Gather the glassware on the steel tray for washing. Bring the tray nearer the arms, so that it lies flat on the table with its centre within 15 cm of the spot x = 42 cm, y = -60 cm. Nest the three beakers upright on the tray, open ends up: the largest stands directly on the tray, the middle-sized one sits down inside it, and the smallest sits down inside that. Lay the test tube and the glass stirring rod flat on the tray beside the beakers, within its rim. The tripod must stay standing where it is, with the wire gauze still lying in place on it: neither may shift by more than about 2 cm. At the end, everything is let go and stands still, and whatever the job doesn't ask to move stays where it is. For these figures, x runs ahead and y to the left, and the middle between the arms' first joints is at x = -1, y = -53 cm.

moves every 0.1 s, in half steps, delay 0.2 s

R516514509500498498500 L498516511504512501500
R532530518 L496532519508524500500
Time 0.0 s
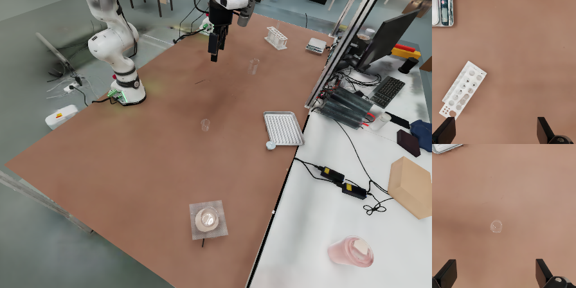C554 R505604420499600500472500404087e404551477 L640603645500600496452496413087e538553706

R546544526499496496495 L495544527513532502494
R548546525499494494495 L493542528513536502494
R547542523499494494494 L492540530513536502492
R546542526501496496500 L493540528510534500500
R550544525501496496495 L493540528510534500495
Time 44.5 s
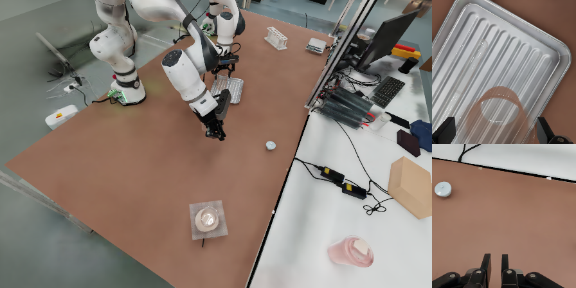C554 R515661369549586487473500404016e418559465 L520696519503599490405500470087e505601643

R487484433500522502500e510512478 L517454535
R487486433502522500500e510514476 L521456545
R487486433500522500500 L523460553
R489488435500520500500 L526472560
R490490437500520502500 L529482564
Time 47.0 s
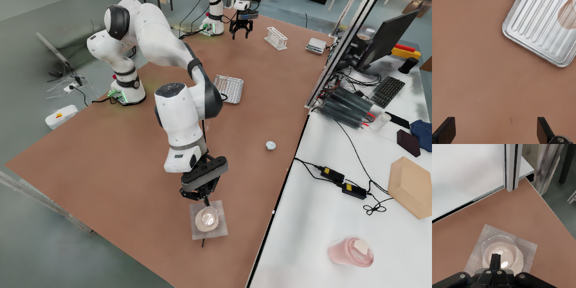C554 R501655301526587458416500446000e434590437 L547662577503599490405500469087e514552691

L509492515
L509494513
L505496507
L502498502
hold
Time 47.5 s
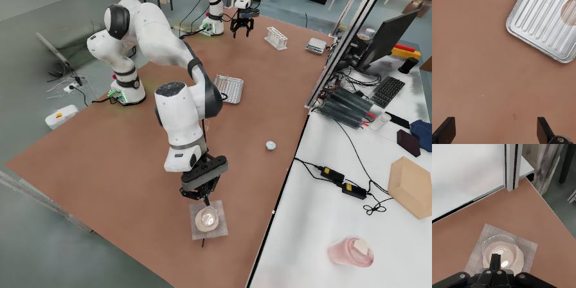C554 R501655301526587458416500446000e435590437 L549661580503599490405500469087e515551694

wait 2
R504528497505502503500
R507556493509502504500
R508564486507500505500
R509548482504500501500
R510530488
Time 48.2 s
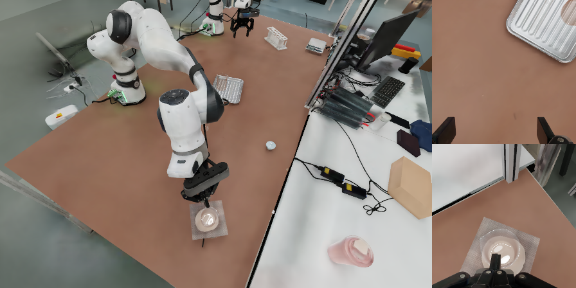C554 R501662301523589461415499447000e435594435 L549661580503599490405500469087e515551694

R511520492502500500500
R508524490
R508520490
R506516491
R505510493
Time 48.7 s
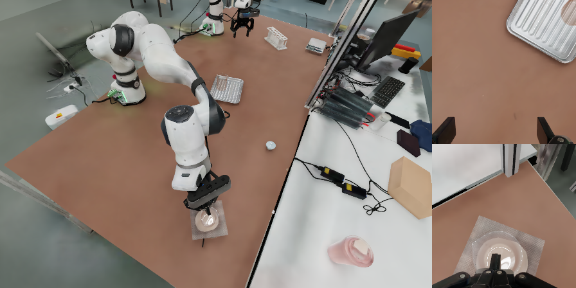C554 R503670298522590463415499448000e436603430 L549661580503599490405500469087e515551694

R505508495
R507510495
R507514493
R506516491
R505508493
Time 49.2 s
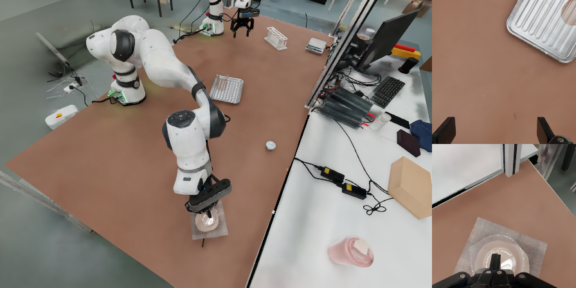C554 R503673297522590463415499448000e435606428 L549661580503599490405500469087e515551694

R504502497
hold
R502502500502498500532
R502502500502500500532
R502502498500500500528
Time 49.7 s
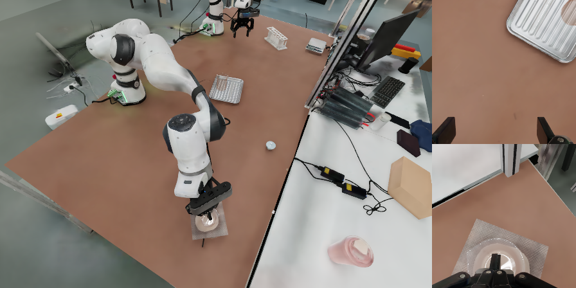C554 R504674296522590463415499447001e435609427 L549661580503599490405500469087e515551694

R500504500500500500519
R500504502500498500512
R500504502500500500512
R500504502500500500512
R500502502500500500512
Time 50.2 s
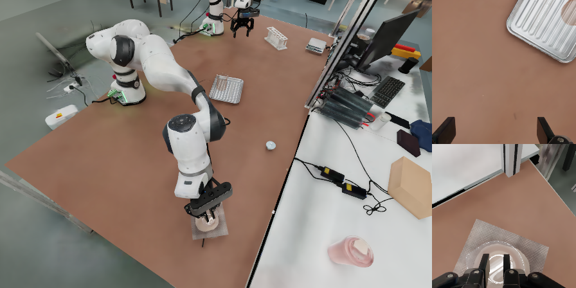C554 R504674296523590463415500447020e435610426 L549661580503599490405500469087e515551694

R498504500500500500512
R498504500500500500512
R498502500500500500512
R498502500500500500512
R498502500500500500512
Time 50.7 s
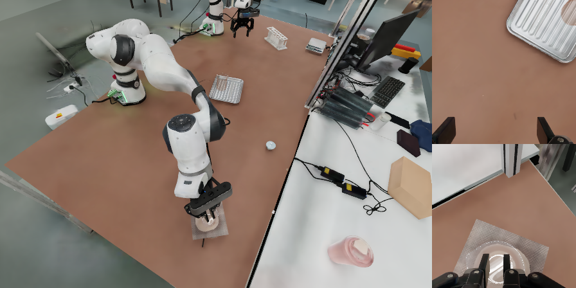C554 R504674296523590463415500447020e435609427 L549661580503599490405500469087e515551694

R498502500500500500512
R494472511500500502512
R490440522502500502512
R495440548500496500512
R499464565500492500512
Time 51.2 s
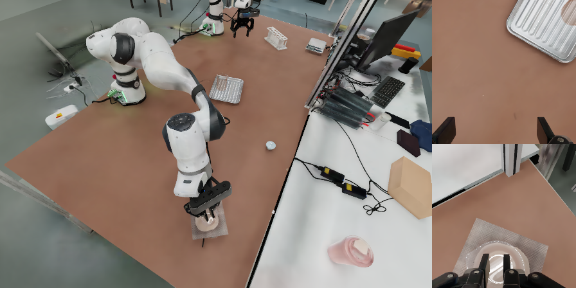C554 R504672297523590463415500447020e435606429 L549661580503599490405500469087e515551694

R501496565498492500512
R504498562498492498512
R502492563498492498512
R501494569498490498512
R506498570498490498512
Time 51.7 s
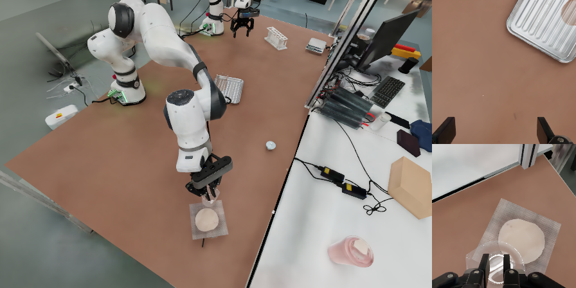C554 R504666313525590465419500441020e437588441 L549661580503599490405500469087e515551694

R505498568498490498512
R502496565498490498512
R505494566498492498512
R505496568500492498512
R505496566498490500512
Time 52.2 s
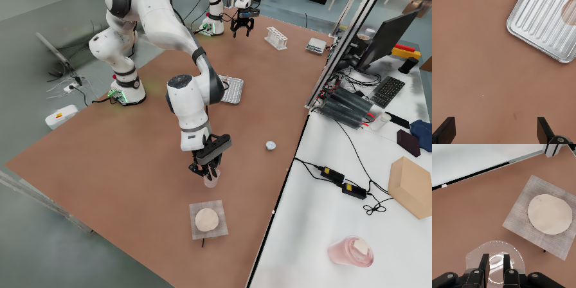C554 R506667331529590467425500434020e434575453 L549661580503599490405500469087e515551694

R505496566498490500512
R505496566498492498512
R505496566498490498512
R504494564498490498512
R504494564500490498512
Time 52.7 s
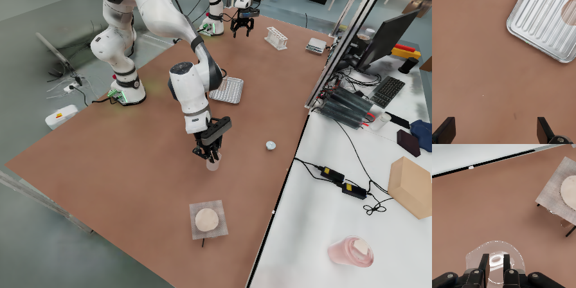C554 R507668350532590470431500427020e429566462 L549661580503599490405500469087e515551694

R506496564498490498512
R505496566498492498512
R507496566498492498512
R507496566500490498512
R506494562498490498512
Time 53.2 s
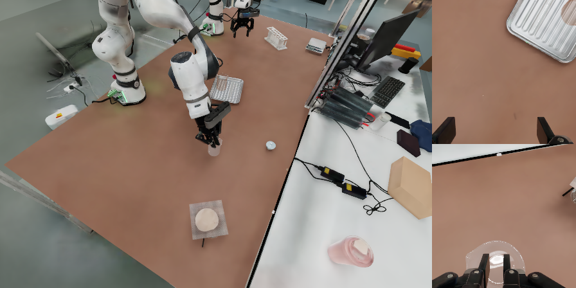C554 R509669368535589473439500421020e422560468 L549661580503599490405500469087e515551694

R504496564498492498512
R507496566498492498512
R507496566500490498512
R506494562500492498512
R506494564498492498512
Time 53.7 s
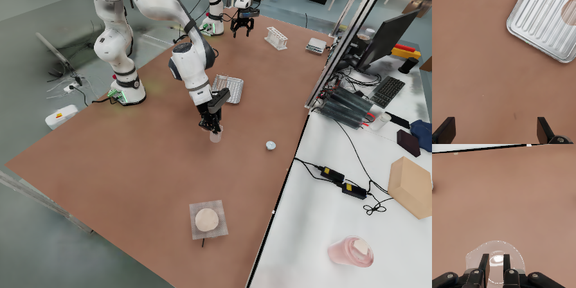C554 R510670387538589476447500415020e415555474 L549661580503599490405500469087e515551694

R507496566498492498512
R507498566498490498512
R508496562500490498512
R508494562500492498512
R508494564500492498512
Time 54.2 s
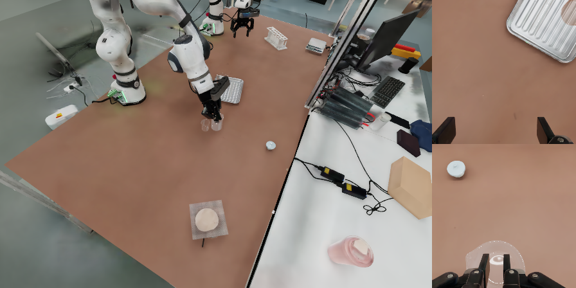C554 R512670405540589479455499411020e408552477 L549661580503599490405500469087e515551694

R509496566498492498512
R509496566498492498512
R509496566498492498512
R508496564500492498512
R508496564500490498512
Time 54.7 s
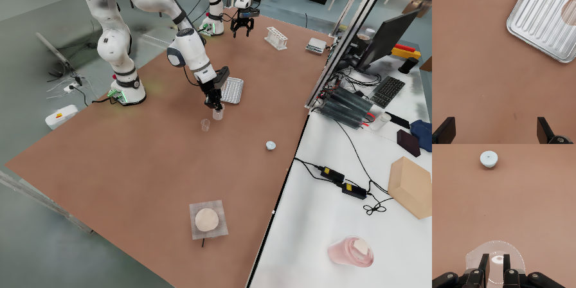C554 R514671423542589482463499407020e402550479 L549661580503599490405500469087e515551694

R510496563500490498512
R509496566499492496512
R509496566499492496512
R509496566500492498512
R510496563500492498512
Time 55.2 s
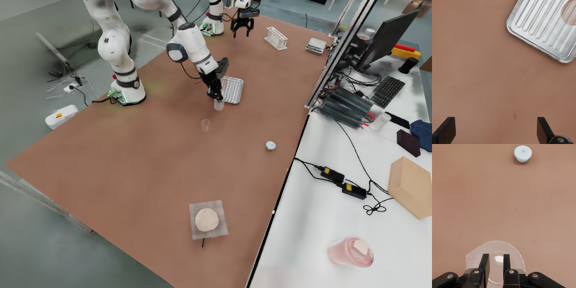C554 R515672442544588486472499404020e399549481 L549661580503599490405500469087e515551694

R510494563500492498512
R508496564500492498512
R510496563500492498512
R510496563500494498512
R510496563500494498512
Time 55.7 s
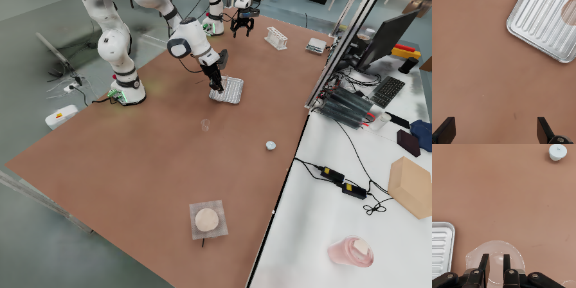C554 R517673460546588490481499402020e397549483 L549661580503599490405500469087e515551694

R510496563498496498512
R510494563500496498512
R510496563500498498512
R513496565500498498512
R513496565498498498512
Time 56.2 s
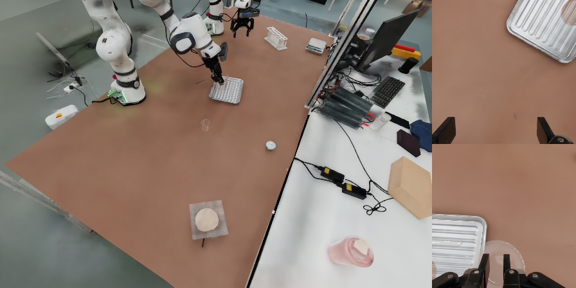C554 R518673478547588493487499401020e398549486 L549661580503599490405500469087e515551694

R514496562500500498512
R514496562500502500512
R515498564500502500512
R515496566500502498512
R514496562500500498512
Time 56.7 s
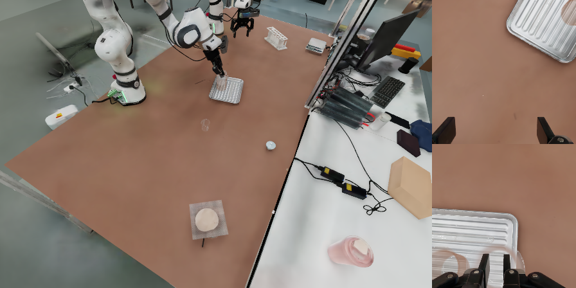C554 R519674496547588494489499401020e399549489 L549661580503599490405500469087e515551694

R510496533500500498512
R513494526500502498512
R512496530500502498512
R512496538500502500512
R510494529500502500512
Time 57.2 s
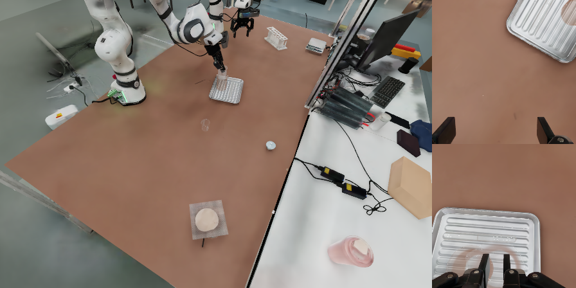C554 R521674509547588494489499401020e402550490 L549661580503599490405500469087e515551694

R510494518500502498512
R509496517500500498512
R509496515500500498512
R511494512500502498512
R509494513500502498512
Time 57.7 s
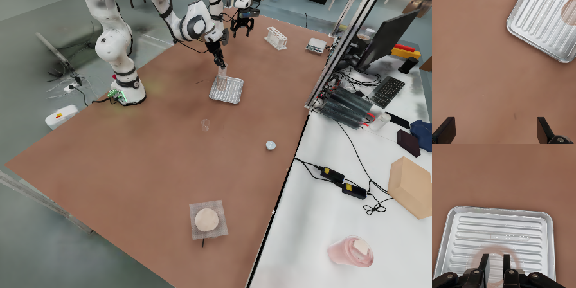C554 R521675516547588493489499401020e403550491 L549661580503599490405500469087e515551694

R509494513500502500512
R508496511500500500512
R509494504500500498512
R508494500500502498512
R507494496500502498512
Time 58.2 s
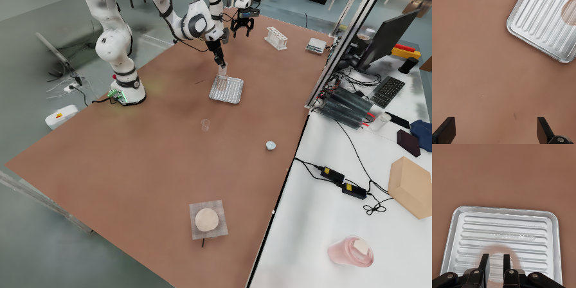C554 R521675519547588493489498401020e404550492 L549661580503599490405500469087e515551694

R508494498500500498512
R508494498500500498512
R508494498502502500512
R506496497500502500512
R502500500500500500512
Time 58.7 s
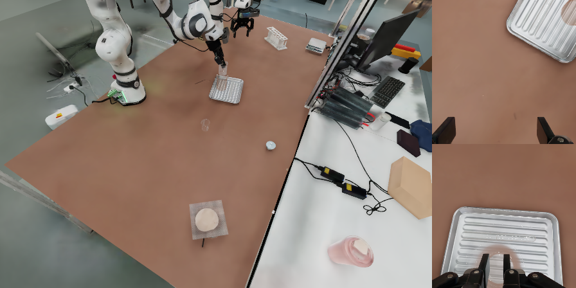C554 R522674519547588493488498401020e404550492 L549661580503599490405500469087e515551694

R502500502500500500512
R500500502500500500512
R500498500500500500512
R500500500500500500512
R500500500500500500512
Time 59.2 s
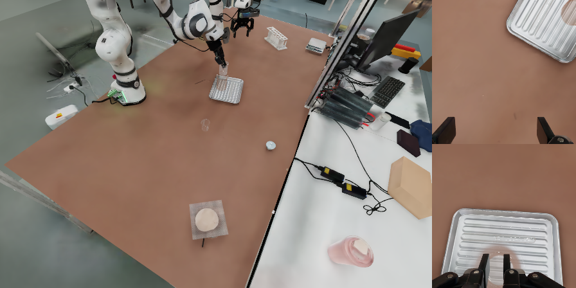C554 R522674519547588493488498401020e405551492 L549661580503599490405500469087e515551694

R500518500500500500512
R500536500500500500512
R502550500500500500512
R506546499502500498512
R506542499502500498512
R502544502500500500512
R504544501500500500512
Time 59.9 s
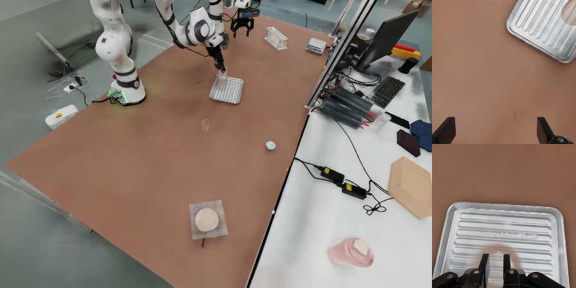C554 R522684519547588493488498401020e413553491 L549661580503599490405500469087e515551694

R504536501500500498512
R504526499500500498512
R500520500500500500512
R500518502502500500512
R500518500502500500512
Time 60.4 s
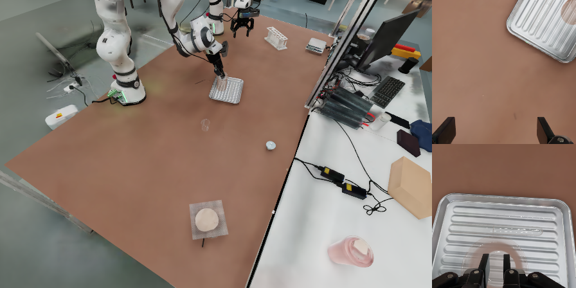C554 R522693519547588492488498401020e421556491 L549661580503599490405500469087e515551694

R502516500500498500512
R502512502500498500512
R500512502500500498512
R500512500500500498512
R502510500500500500512
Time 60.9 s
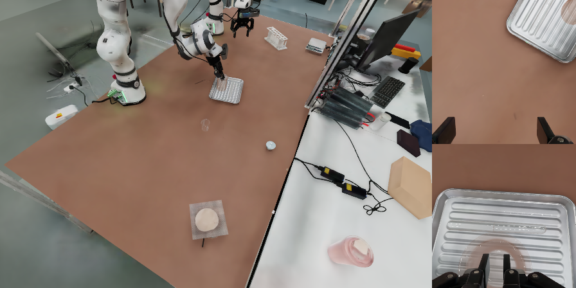C554 R522697519547588493488498401020e424558491 L549661580503599490405500469087e515551694

R502504502500500500512
R500502500500500500480
R500502500500500500480
R500502500500500500480
R500502500500500500481
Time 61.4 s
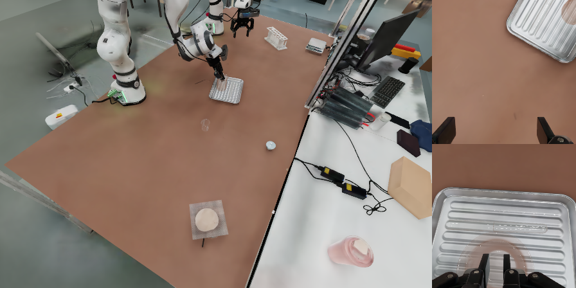C554 R523698519547588493488498401020e425559491 L549661580503599490405500469087e515551694

R500502500500500500491
hold
hold
hold
hold
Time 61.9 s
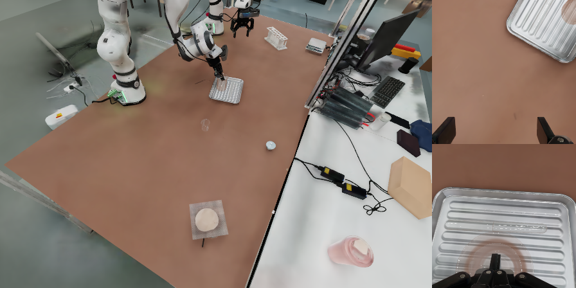C554 R523698519547588493488498401000e424558491 L549661580503599490405500469087e515551694

hold
R498462498
R496424499
R483406477501500504500
R469424455500500508500
R467470437500500512500
R471496436502500512500
R472512440502500512500
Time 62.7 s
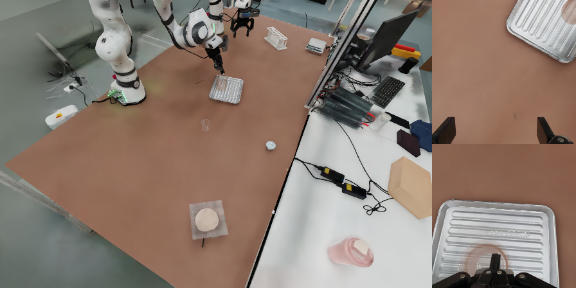C554 R520682513545589493488498401000e410552490 L549661580503599490405500469087e515551694

R476504438502498512500
R473500436502500512500
R472502438502500512500
R473506436502498510500
R473506434502500510500
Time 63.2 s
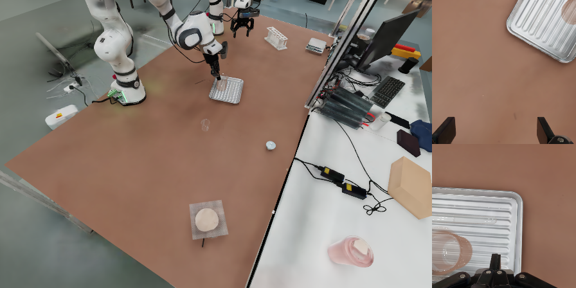C554 R514683496536593494488498401000e403550489 L549661580503599490405500469087e515551694

R473504436502500510500
R472502440502498512500
R472502438502500512500
R476504438502500512500
R476504438502498510500
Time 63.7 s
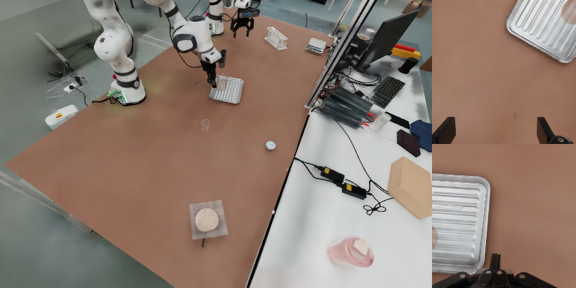C554 R508684479527596496488499401000e400549487 L549661580503599490405500469087e515551694

R474504438502500512500
R476504438502500512500
R476504438502498512500
R477506437504500509500
R476506438502500510500
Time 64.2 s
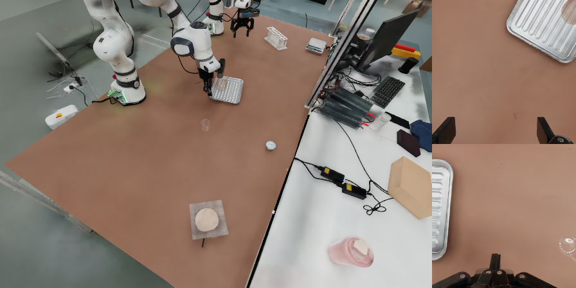C554 R501685462517598497488499401000e400549484 L549661580503599490405500469087e515551694

R476504440502498510500
R476504440502498512500
R477506437502500512500
R487504464502500508500
R491502475501500506500
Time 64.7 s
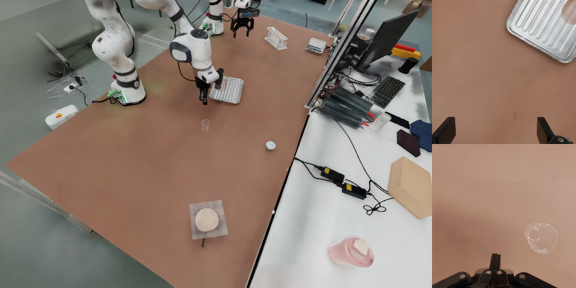C554 R495686445508600498488499401000e402550481 L549661580503599490405500469087e515551694

R487502476
R485502464501500506500
R488502472
R493502483503498504500
R493502487503498504500
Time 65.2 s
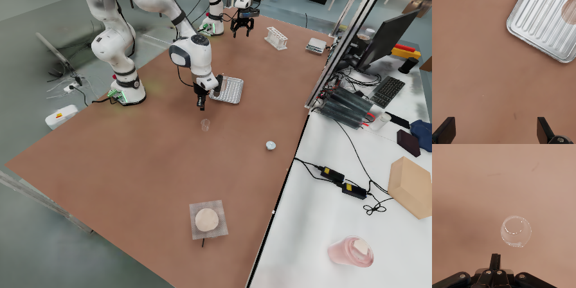C554 R492687436503600499487499401000e404551479 L549661580503599490405500469087e515551694

R491502485
R496500491
R494500491500500502500
R492502489
R494502491
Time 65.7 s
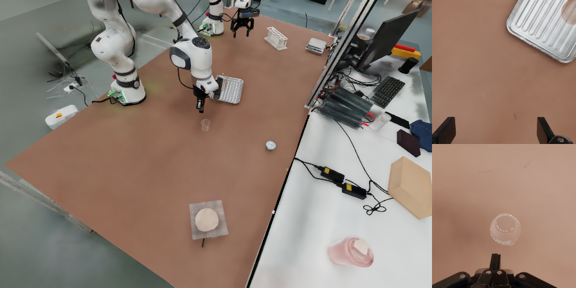C554 R491687433501600499488499401000e405551478 L549661580503599490405500469087e515551694

R497502494
hold
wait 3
R516524499502500502500
R534546495
R541552492502498502500
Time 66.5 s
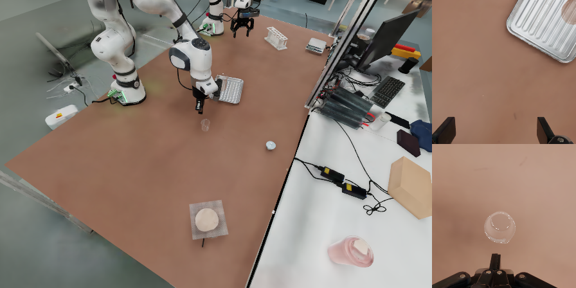C554 R490688431500600499488499401000e407552477 L549661580503599490405500469087e515551694

R527542495
R512528500
R506522501
R504524501
R504520501
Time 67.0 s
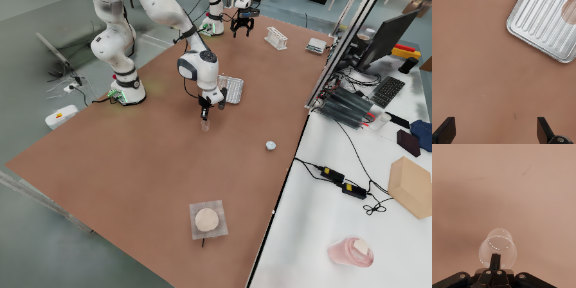C554 R496699430499600501489500401000e418556474 L549661580503599490405500469087e515551694

R502518502
R502512502
R502510500
R502510500
R502514502
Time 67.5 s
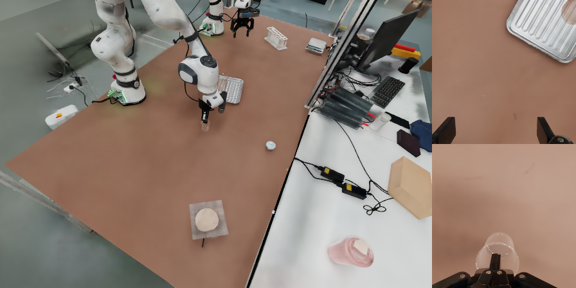C554 R496703430499600500489500401000e421558473 L549661580503599490405500469087e515551694

R502516502
R502508502
hold
R502500500500500500522
R500500502500500500522
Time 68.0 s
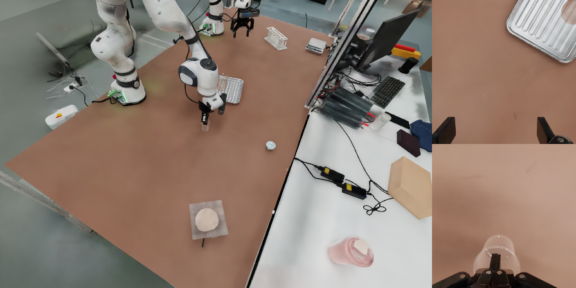C554 R496706430499600501489500401000e423559472 L549661580503599490405500469087e515551694

R500502502500500500518
R500502500500500500513
R500502500500500500513
R500502500500500500513
R500502500500500500513
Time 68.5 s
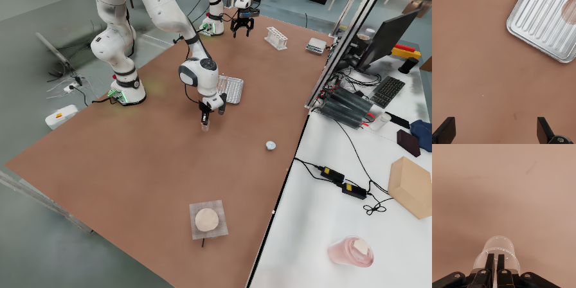C554 R497706430499600501489500401008e422559473 L549661580503599490405500469087e515551694

R500502500500500500513
R501468504500500500513
R501436506500500500513
R506428531500500500513
R508448553500500502513
R512478559500500502513
R515480556498502500513
R513472555498502500513
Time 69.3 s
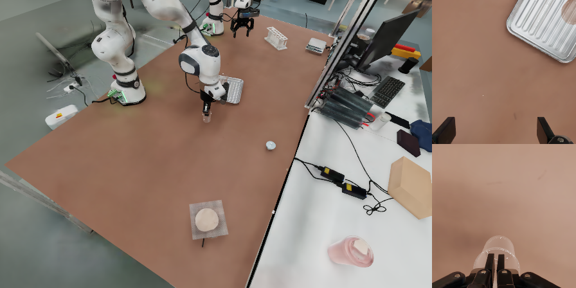C554 R499695438499600501489501401008e415555476 L549661580503599490405500469087e515551694

R512474563498500500513
R515478564500500500513
R514478558500500500513
R512476561500500500513
R514474562498500500513
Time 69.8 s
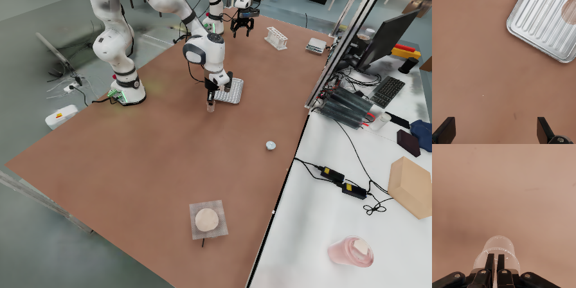C554 R503690453499600501488501401008e413553481 L549661580503599490405500469087e515551694

R514476562498500500513
R514478560498500500513
R516476560500500500513
R516476560498500500513
R516476560498502500513
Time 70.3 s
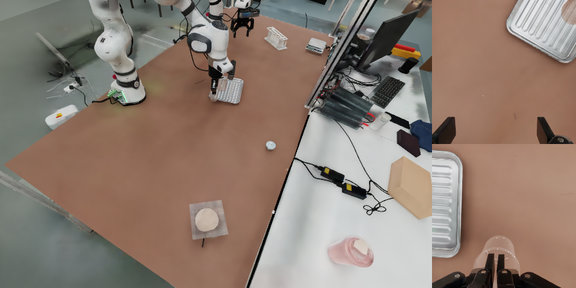C554 R508685471499600501489501401008e410552484 L549661580503599490405500469087e515551694

R514478562498502500513
R514476560500500500513
R515476558500500500513
R516478560498500500513
R517482564498500502513
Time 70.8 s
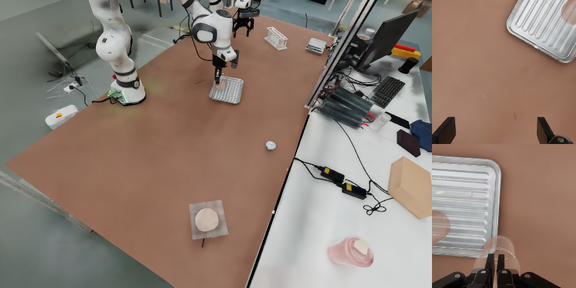C554 R512681486500600501489501401008e410552487 L549661580503599490405500469087e515551694

R516484562498500502513
R518488560500500500513
R517490556498502498513
R514494552498502500513
R511494537498500500513
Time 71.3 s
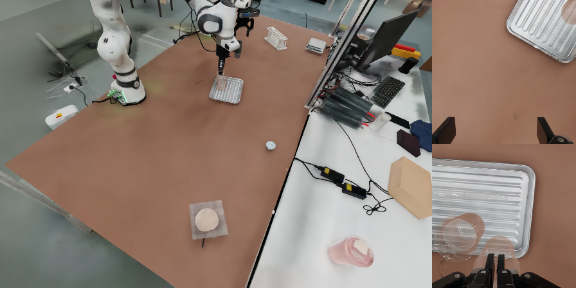C554 R516677504499600501489501401008e412553491 L549661580503599490405500469087e515551694

R509496525500500500513
R508496521500500500513
R507498525498500500513
R506498521498500500513
R505498513498500500513
